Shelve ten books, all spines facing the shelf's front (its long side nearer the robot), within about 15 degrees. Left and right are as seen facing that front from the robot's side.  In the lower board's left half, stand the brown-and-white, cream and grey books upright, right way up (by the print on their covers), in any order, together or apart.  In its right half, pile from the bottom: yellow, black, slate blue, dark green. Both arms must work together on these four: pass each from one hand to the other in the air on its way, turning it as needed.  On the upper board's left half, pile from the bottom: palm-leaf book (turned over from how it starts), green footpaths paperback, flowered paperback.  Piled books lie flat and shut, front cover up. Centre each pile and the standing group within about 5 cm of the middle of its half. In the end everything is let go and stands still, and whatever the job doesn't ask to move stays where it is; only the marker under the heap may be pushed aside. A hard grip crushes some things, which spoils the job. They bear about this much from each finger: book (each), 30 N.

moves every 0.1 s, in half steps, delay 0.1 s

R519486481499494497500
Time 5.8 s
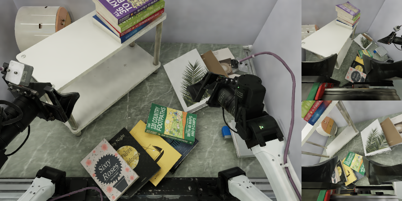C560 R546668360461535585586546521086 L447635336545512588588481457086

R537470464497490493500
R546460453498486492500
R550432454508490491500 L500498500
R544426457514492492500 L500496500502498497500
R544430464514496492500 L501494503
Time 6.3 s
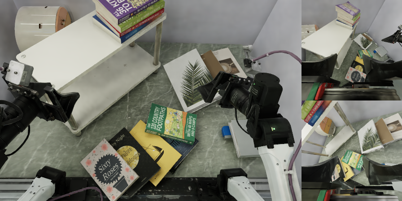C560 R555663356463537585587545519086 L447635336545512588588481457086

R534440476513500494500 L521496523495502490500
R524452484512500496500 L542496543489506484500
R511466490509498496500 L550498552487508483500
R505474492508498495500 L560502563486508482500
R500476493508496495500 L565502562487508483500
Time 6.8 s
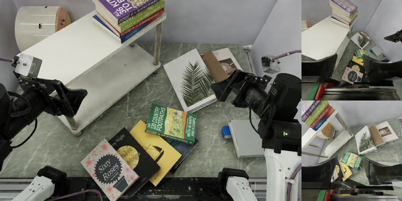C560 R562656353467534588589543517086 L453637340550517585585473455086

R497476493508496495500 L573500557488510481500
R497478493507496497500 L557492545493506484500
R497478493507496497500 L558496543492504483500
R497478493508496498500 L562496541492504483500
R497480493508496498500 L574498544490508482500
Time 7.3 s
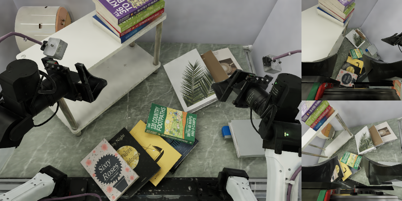C560 R562655353467533589589542517086 L466641349557524579580462453086

R499490497 L558494536495504485500
R500494500 L562496536493504484500
R500494500 L566494530494504482500
R500496500 L576490529494506480500
L559486527497502482500
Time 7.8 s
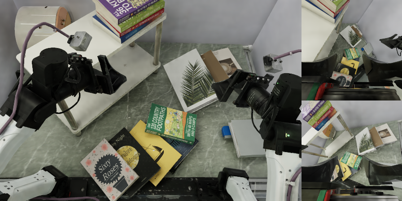C560 R562653352466532589589541519086 L479646356562530572575453454086

L563492528496502483500
L567490525497502482500
L581492525496504481500
L566490522496502483500
L566492522496500483500
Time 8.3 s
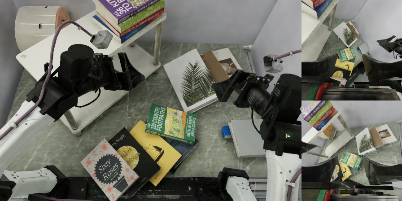C560 R561653352466531589589541520086 L493652360567533566571445456086

L569484517496500481500
L581484518497502479500
L566480515498502480500
L566484515498500480500
L568484512498500480500
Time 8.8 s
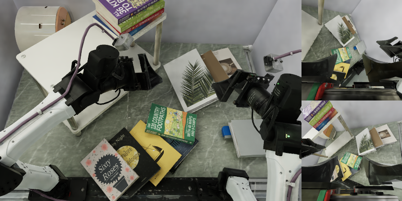C560 R562653352466531589589541520086 L506659362570537561568438460086

L584488510497502479500
L569486510497500482500
L568488507497500482500
L570486506497498479500
L583486502496500476500
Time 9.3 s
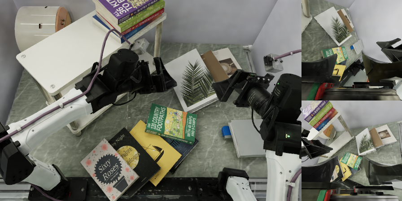C560 R562653352466531589589541520086 L518665362573539557564432464086

L568484505498500480500
L569490503497498482500
L568488500497498479500
L582490497496498476500
L568488497497500479500
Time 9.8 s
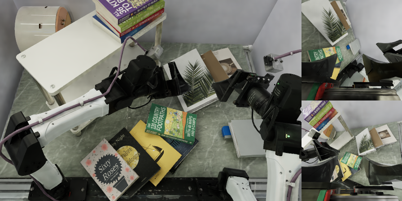C560 R562653352466531589589541520086 L531671360576539552560426468086

L566492496496498481500
L569490496497498479500
L581492491495498478500
L567488490497498479500
L566496489496498481500
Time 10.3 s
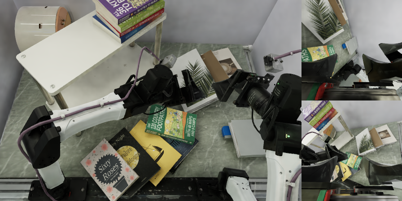C560 R562653352466531589589541520086 L544679357578539548556421473086

L564494488495496478500
L576500484493496477500
L565496486496498481500
L564498484494498480500
L563494485493496477500
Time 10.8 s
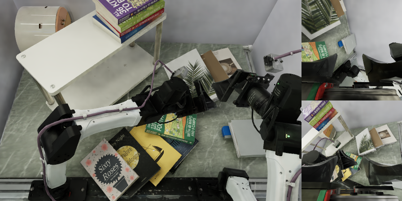C560 R562653352466531589589541520086 L555688352580540544553418479086

L574496480493496474500
L563492483495496478500
L561498477494498480500
L561498477493496477500
L571500473493496474500
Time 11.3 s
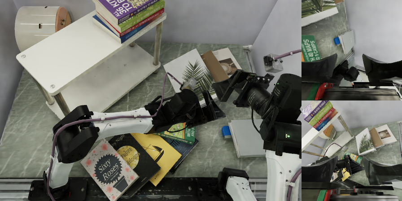C560 R562653352466531589589541520086 L565696347582539541548414486086

L558494479495496478500
L556502474492496479500
L558498475491494476500
L566502470492494471500
L554498477494496475500
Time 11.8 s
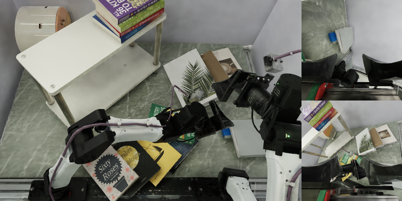C560 R562653352466531589589541520086 L574704340584537539543410493086

L553506472493496477500
L554502475491496476500
L562506468490494470500
L550500477493496474500
L545508474492496479500
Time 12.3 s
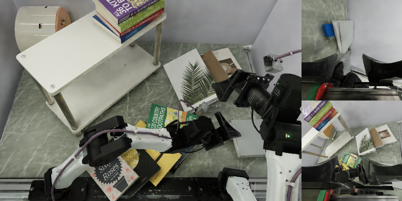C560 R562653352466531589589541520086 L584715332587534536536407501086

L539504479493498481500
L540498485494496480500
L536502487496496481500
L530500486496498483500
L526490488498498485500
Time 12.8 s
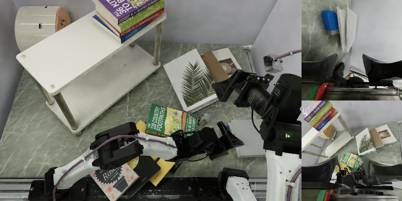C560 R562653352466531589589541520086 L588723328588533534533406506086

L524482496500498486500
L522478502501498487500
L520480505503498488500
L517486503504498490500
L517490503503498492500
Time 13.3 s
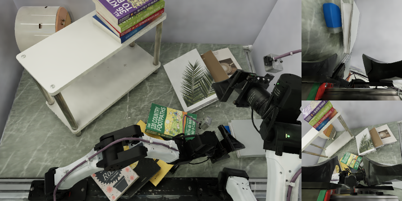C560 R562653352466531589589541520086 L590726327588533534532406508086

L517492503503498492500
L515484502503498492500
L512480503503498492500
L512476503503498492500
L512474503504498490500
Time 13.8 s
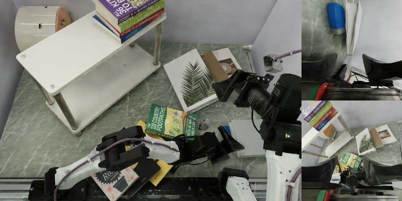C560 R562653352466531589589541520086 L590728327588533534532406509086

L512474503504498490500
L511476502503498492500
L511478502503498492500
L507484500503498495500
L503490499
L501498498
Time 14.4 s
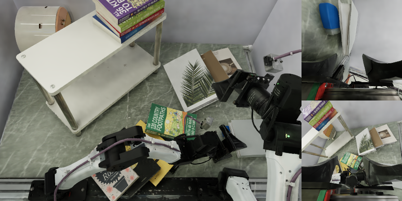C560 R562653352466531589589541520086 L592725328589530535529405508086

hold
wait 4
L500510500
L502518501503502499500
L500526500502502501500
L500530500501502506500
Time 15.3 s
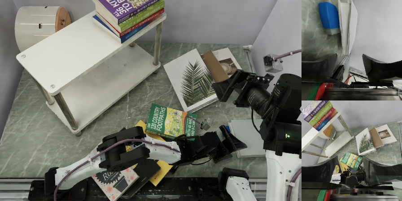C560 R562653352466531589589541520086 L592726327589529535529404507086

L511520505
L522508509
L532504513
L532514513
L530524512499502509500
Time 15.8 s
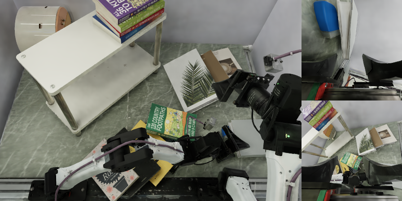C560 R562653352466531589589541520086 L597727329590527535526404507086

L529530511498502511500
L529528514499502509500
L529522514499502509500
L518518509499504509500
L508506505501504510491
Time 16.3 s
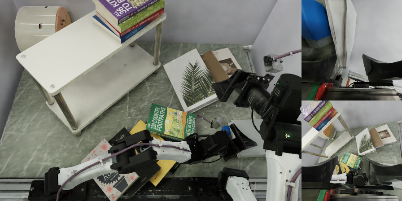C560 R562653352466531589589541520086 L604728331590526535526404506086

L498496503501504510491
L498490503502504508481
L497484501503504507484
L499480502504504505481
L499474502505504503481
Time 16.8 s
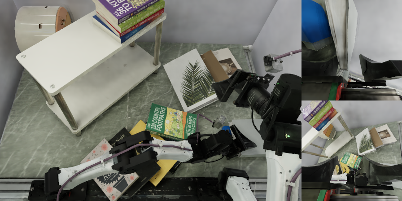C560 R562653352466531589589541520086 L605729331589529535529405506062

L502468501506504501481
L502466501504504500481
L502462501504504500481
L503460502506502499481
L502464501503502499481
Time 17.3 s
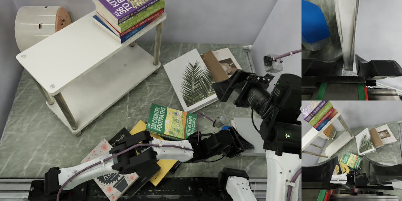C560 R562653352466531589589541520086 L605728331589529535530405503034

L500468500503502499481
L499468502503502499490
L499470502503502499490
L499470502503502499490
L499470502
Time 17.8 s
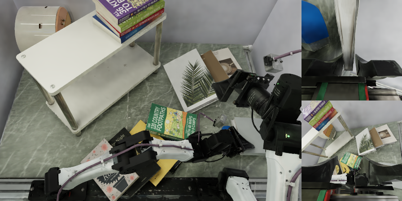C560 R562653352466531589589541520086 L605728331589529535530405503034

L500470500
L500470500
L500470500
L500470500
L502474501
L503476502
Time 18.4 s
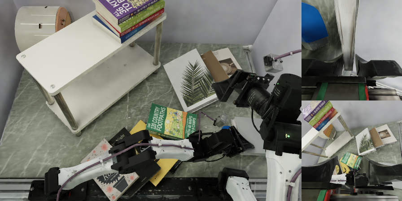C560 R562653352466531589589541520086 L605727331588531535533406502034

L503480502
L503484502
L503486502
L503488502
L503488502
L503488502
L503488502
L502490504
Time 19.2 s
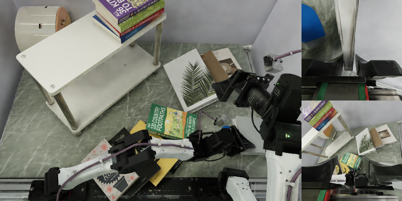C560 R562653352466531589589541520086 L605726331589530535532405502034

L501494503
L501496503
hold
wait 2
R492496490496504510500 L494480499
R484492481494506517500 L488458497
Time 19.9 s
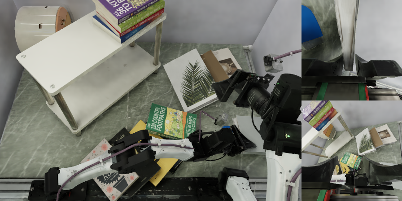C560 R562653352466531589589541520086 L605724331589529535530405502034

R478490475493506522500 L478430501500498496490
R476490474495504520500 L466418505501496491490
R479492477496504518500 L461426509502494489490
R486496484495504516500 L468464510500494493490
R487498487493504515495 L460484520500490493490
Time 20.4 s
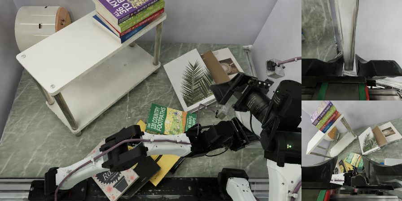C560 R558650348465527590585549518086 L602704331591520536521402501034

R487498487493504515495 L449498525500488493490
R482496484493502515500 L436496531500486493490
R485494483496502514500 L449488532501486491490
R486494484496502514500 L446470537502484485490
R488492485496502514500 L439464537503484480490
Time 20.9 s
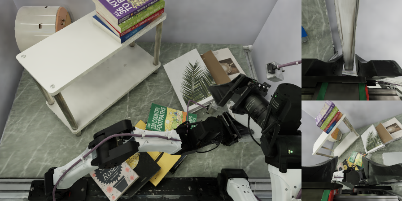C560 R556649346464526590582556516082 L593697334591513540514401502034

R483492485495502516500 L426474539502482482490
R486494489496502514500 L441490534500484488490
R486492489496502514500 L440486536501484487490
R489490488498502515500 L437488534502484485490
R486488489498502515500 L422492534501482487490
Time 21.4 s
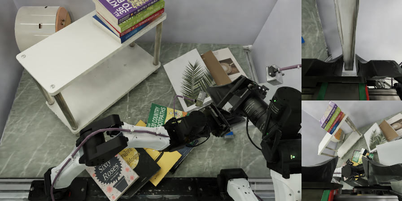C560 R553648343462525589577562515082 L582687340589501546501400500034

R487490490499502513500 L440500531500484488490
R488488493499502513495 L438494532501484487490
R489488495498502515495 L433492531501484487490
R487484494499502516500 L420498530500484486490
R489486495499502513500 L438504527499486490490
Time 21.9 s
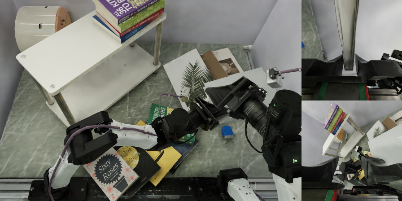C560 R551647341461523589572568514077 L568679345584490553489401498034

R489482495500500514500 L438498527500486488490
R489480498502502515500 L435498525500486488490
R486478496502502515500 L421504524499484487490
R488478497503500514500 L439512523498486492490
R488478500503500514500 L436504524499486490490
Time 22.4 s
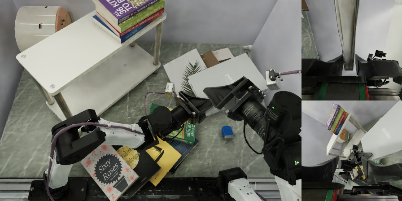C560 R548645339457522588567573514077 L555671350578479559477403495033

R492476502504504517500 L433504520499486490490
R487472501503502518500 L422506520497486489490
R490476501505502515500 L442514518497488493490
R489476503505502515495 L441508515497488493490
R489474503504502517495 L437508510497488493490
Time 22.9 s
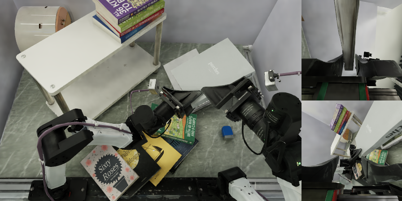C560 R547643339457519588562578513076 L543663353571468563466406491033

R486474503503502518500 L429510508494486494490
R482472503503500521500 L423500502495486492490
R481470507503502521500 L427492497495484492490
R480470509503502521500 L434498492496486495490
R482474510504502517500 L452504486497490498490
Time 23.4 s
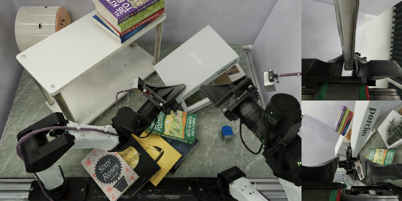C560 R543640339454515587554583514073 L527653351562459567456411487033

R484480514503502514500 L467516484494494501490
R485486517501502510500 L485532483493496507490
R485488517501500510500 L496542483491498511490
R483490515500500507500 L503546488492498514490
R484492514501498506500 L510552487490500515490
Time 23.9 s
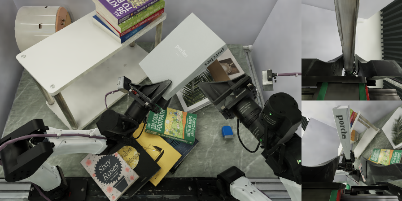C560 R541639339453512587549586514073 L518644348556452568449416483033

R486492510 L515556491492500516490
R488492511501500506500 L519560493491500518490
R487494509 L522564495490500520490
R487496509 L522564495490500520490
R488498511499498502500 L521562492493500519490
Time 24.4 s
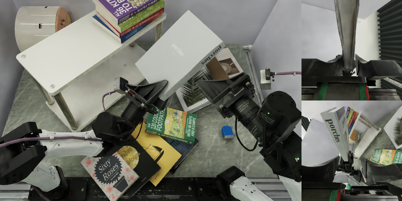C560 R540638340452512587548587515073 L516641345555450567446418483033

R491498511 L525568497492500521490
R491498511 L531572500491500522490
R491494506 L531572503491500522490
R492492505 L531572503491500522490
R492492505 L531572503491500522490
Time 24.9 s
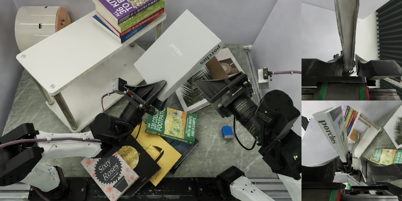C560 R539639341452513587548587514073 L515640344554449567445418483033

R492492505 L531572503491500522490
R493492503 L530568505492500521490
R494492501 L526556507494500517490
R498494499 L521542508496498514490
R499494497 L511524505497500508490
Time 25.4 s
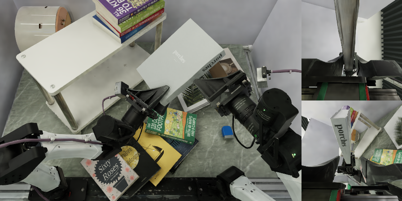C560 R539639342452513587548587514073 L518647344558455568451414486033

R499494497 L503504502
R499496497 L498494499
R499498497 L498494499
L498494499
L498494499
L498494499
L498494499
L498494499
L498494499
L498494499
R496500507505502503500 L498494499
R490504515510504506500 L498494499
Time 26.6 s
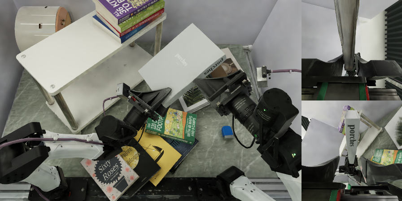C560 R539638342452512587547587514073 L519650345559458569454412486033

R482510529508502505500 L499494497
R478520538505502503500 L499494497
R487512536 L499494497
R486512538 L498496499
R488514538 L498496499
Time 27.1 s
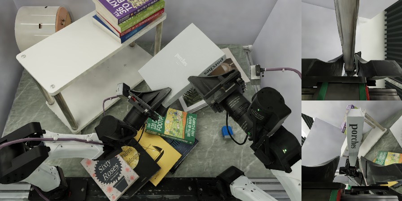C560 R535638344449506586544588520073 L519649345559458569453413486033

R489516536
R490520534497506498500
R495520527497506498500
R497522524495506497500
R497524524495506497500
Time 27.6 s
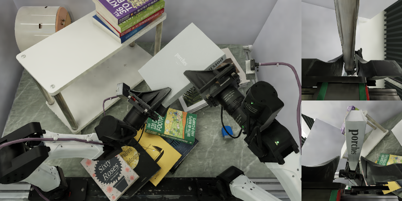C560 R532638348449505586544588520073 L519649345559457569453413486033

R496528526493506496500
R496530526493506496500
R499528521493506496490
R502524515495506497490
R504522512495506497481
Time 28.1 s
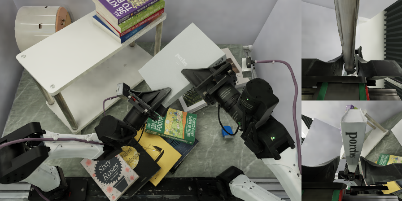C560 R531639351450507586544588519066 L519649344559457569453413486033

R504520512495506497481
R504520512495506497481
R504518512497504498481
R504514509497504498481
R504508505498502499481
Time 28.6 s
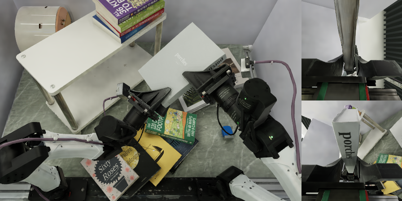C560 R531641352451509587545587517036 L519649344559457568452413486033

R503502502500502500481
R502502504500502500490
R502502504500502500490
R503502502500502500490
hold
